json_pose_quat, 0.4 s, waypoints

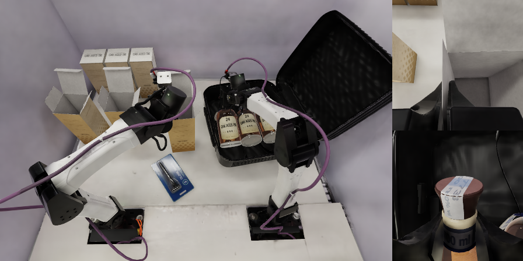R 480 -138 115, 63 23 -74, 18 -97 -16, 33. L 333 109 285, 87 9 -48, 9 -100 -2, 3. Camera -108 10 852, 52 -2 -85, -1 -100 1
{"right": {"position": [0.480, -0.138, 0.115], "rotation": [0.105, -0.932, -0.057, -0.343], "gripper": 0.033}, "left": {"position": [0.333, 0.109, 0.285], "rotation": [0.031, -0.860, -0.036, -0.509], "gripper": 0.003}}

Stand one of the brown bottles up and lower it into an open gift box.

{"right": {"position": [0.468, -0.137, 0.194], "rotation": [0.119, -0.846, -0.061, -0.517], "gripper": 0.000}, "left": {"position": [0.297, 0.077, 0.285], "rotation": [0.063, -0.853, -0.092, -0.511], "gripper": 0.000}}
